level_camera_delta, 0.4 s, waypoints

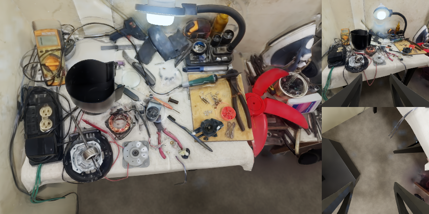R 252 579 -121, -31 94 14, 41 0 91, 65. L -76 509 -151, 9 17 98, 100 0 -9, 44. Base. Camera 716, 6 93 37, 100 -7 0

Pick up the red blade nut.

R500500500500500500501 L500500500500500500501 B518492502
